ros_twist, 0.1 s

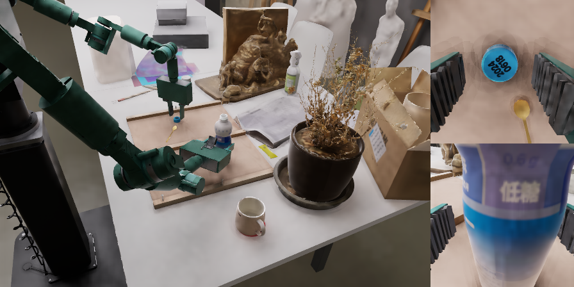R 572 -62 87, 76 60 -23, 62 -78 1, 80. L 503 269 39, 1 -1 -100, 62 -78 1, 49. Camera 178 -921 806, 32 73 -60, 92 -39 1

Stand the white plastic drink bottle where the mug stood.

right_twist: {linear: {x: -0.035, y: -0.027, z: 0.035}, angular: {x: 0.00, y: 0.00, z: 0.00}}
right_gripper: {position: 0.080}
left_twist: {linear: {x: 0.004, y: -0.003, z: 0.045}, angular: {x: 0.00, y: 0.00, z: 0.00}}
left_gripper: {position: 0.050}
